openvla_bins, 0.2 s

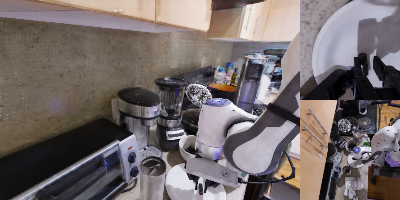R 190 325 544, -1 93 36, -92 -14 35, 24. Camera 524, 1 -93 -36

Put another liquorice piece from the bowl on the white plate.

128 121 125 128 128 128 91
